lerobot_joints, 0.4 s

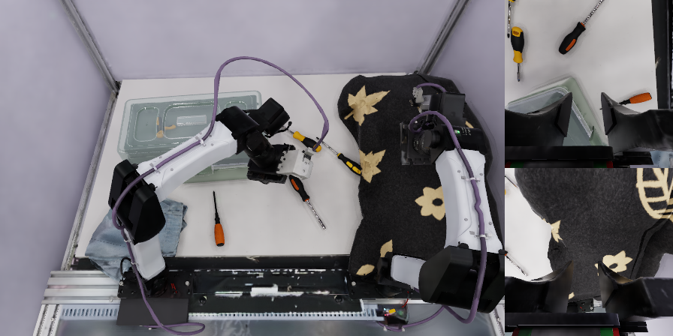R joints -11 70 68 -55 3 -10, 276 -369 215, 54 -14 -83, -6 -99 13, 41. L joints -48 104 97 -64 16 59, 254 -3 181, 0 -42 -91, -94 31 -14, 45. Camera -175 10 948, 50 4 -86, 1 -100 -4
{"right_j1.pos": -11.2, "right_j2.pos": 69.8, "right_j3.pos": 68.4, "right_j4.pos": -55.1, "right_j5.pos": 2.7, "right_j6.pos": -9.7, "right_grip.pos": 48, "left_j1.pos": -48.1, "left_j2.pos": 104.3, "left_j3.pos": 96.9, "left_j4.pos": -64.1, "left_j5.pos": 15.9, "left_j6.pos": 59.4, "left_grip.pos": 53}

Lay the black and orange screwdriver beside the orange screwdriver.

{"right_j1.pos": -8.8, "right_j2.pos": 69.6, "right_j3.pos": 68.3, "right_j4.pos": -55.2, "right_j5.pos": 0.6, "right_j6.pos": -9.8, "right_grip.pos": 49, "left_j1.pos": -50.7, "left_j2.pos": 131.1, "left_j3.pos": 133.0, "left_j4.pos": -82.1, "left_j5.pos": 15.3, "left_j6.pos": 99.4, "left_grip.pos": 54}
